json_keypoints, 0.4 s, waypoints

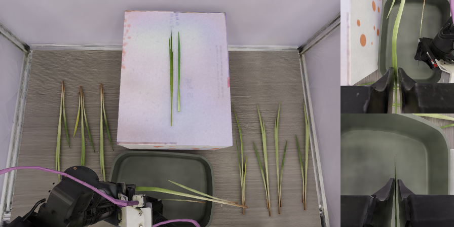R 176 78 77, 39 72 -58, 86 -6 50, 5. L 231 77 289, 12 -70 -71, -99 -3 -13, 6. Camera 298 -5 851, 21 -2 -98, -1 -100 2
{"right": {"points": [129.8, -8.2, 147.1, 165.2, 78.3, 70.9, 186.9, 77.0, 83.5]}, "left": {"points": [216.6, 161.0, 373.1, 218.0, 76.6, 286.8, 243.3, 77.5, 290.2]}}

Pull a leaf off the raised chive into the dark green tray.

{"right": {"points": [131.1, -1.5, 154.1, 168.2, 87.5, 81.8, 187.6, 85.6, 92.9]}, "left": {"points": [216.6, 161.0, 373.1, 219.8, 76.7, 287.1, 241.5, 77.4, 290.0]}}
